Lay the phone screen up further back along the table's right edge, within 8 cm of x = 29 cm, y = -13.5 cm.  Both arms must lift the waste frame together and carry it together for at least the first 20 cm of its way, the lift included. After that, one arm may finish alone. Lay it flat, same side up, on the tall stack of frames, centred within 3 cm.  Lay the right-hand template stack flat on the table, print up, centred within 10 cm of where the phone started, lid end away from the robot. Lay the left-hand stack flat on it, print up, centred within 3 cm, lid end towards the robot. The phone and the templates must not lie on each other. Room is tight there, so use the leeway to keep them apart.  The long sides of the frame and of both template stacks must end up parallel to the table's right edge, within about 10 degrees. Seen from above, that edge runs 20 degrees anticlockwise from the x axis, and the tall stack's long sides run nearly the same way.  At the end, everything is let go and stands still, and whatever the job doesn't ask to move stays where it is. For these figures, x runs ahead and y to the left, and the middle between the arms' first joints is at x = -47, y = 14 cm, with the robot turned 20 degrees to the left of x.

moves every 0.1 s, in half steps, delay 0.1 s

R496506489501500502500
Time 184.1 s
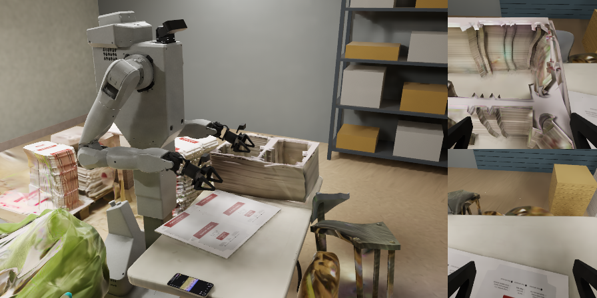C520 R494682644588536468466499406089e346670703 L537684763587539470467501406089e386670811

R490516478502500506500
R480530450503502509500
R472544429505502515500
R465552410506502517500
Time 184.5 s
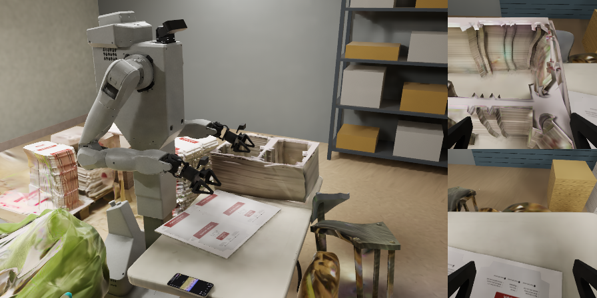C520 R491687635585542468465499406089e347671699 L537684763587539470467501406089e386670811

R464554407507502519500
R463556405507502519500
R465556404509502518500
R464554402509502518500
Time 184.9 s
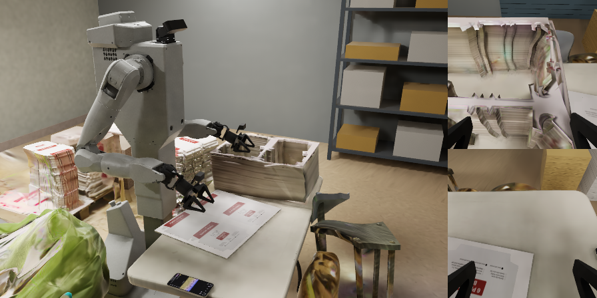C520 R483697615579553469463500407089e347671688 L537684763587539470467501406089e386670811

R464554400507502519500
R464554400507502519500
R462554401507502519500
R463552399507502519500
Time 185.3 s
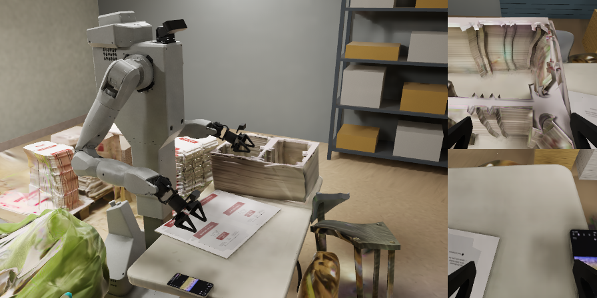C520 R475708595571564470461500408089e349671674 L537684763587539470467501406089e386670811

R463552399507502519500
R462552397507502519500e507478408
R462550397507502519500e509474407
R462546401507502519500
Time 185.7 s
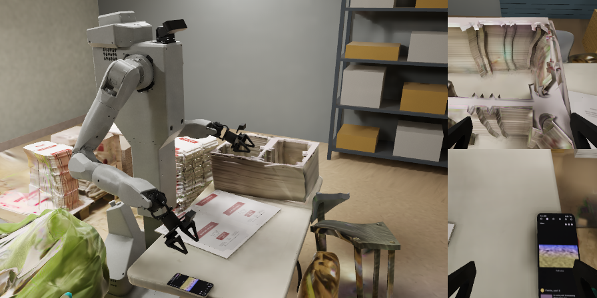C520 R468719575561574473459500409089e351668660 L537684763587539470467501406089e386670811

R467542408505502515500
R477530438504502511500
R485520459503502508500
R497510486e500488477
